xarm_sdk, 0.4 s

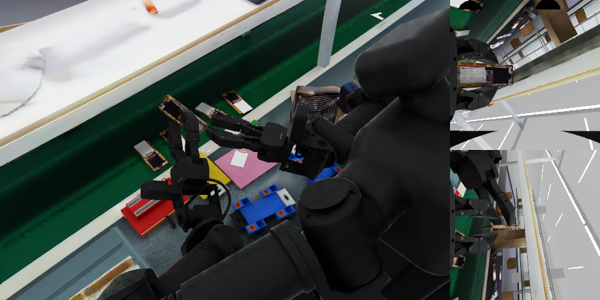R 390 114 249, 87 48 5, 49 -87 -10, 33. L 458 162 260, 83 -50 24, -44 -34 83, 52. Camera -56 497 862, 47 -44 -77, -69 -73 0
right.set_servo_cartesian([390.2, 113.6, 249.2, -62.1, -83.4, -88.7])
right.set_gripper_position(258)
left.set_servo_cartesian([457.6, 162.5, 260.1, 74.1, -30.4, 67.4])
left.set_gripper_position(408)

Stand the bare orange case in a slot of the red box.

right.set_servo_cartesian([405.0, 121.0, 250.9, -62.7, -83.3, -88.2])
right.set_gripper_position(250)
left.set_servo_cartesian([457.7, 162.5, 260.3, 74.0, -30.5, 67.5])
left.set_gripper_position(308)
